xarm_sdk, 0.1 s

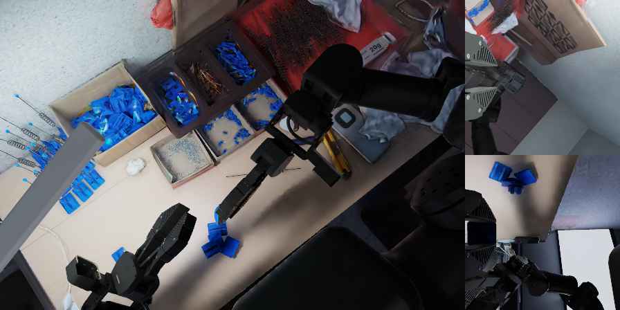R 237 -20 150, -14 91 -40, 2 41 91, 30. L 275 50 225, 19 -96 21, -73 0 68, 30. Camera 173 17 943, 18 -15 -97, -63 -78 0
right.set_servo_cartesian([237.1, -20.1, 149.7, 113.6, -4.6, -172.9])
right.set_gripper_position(237)
left.set_servo_cartesian([274.8, 49.7, 224.9, 72.7, -44.4, 23.8])
left.set_gripper_position(233)

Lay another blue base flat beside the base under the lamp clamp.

right.set_servo_cartesian([248.8, -14.2, 171.3, 113.2, 7.7, -162.4])
right.set_gripper_position(198)
left.set_servo_cartesian([274.9, 49.8, 225.1, 72.7, -44.4, 23.8])
left.set_gripper_position(244)
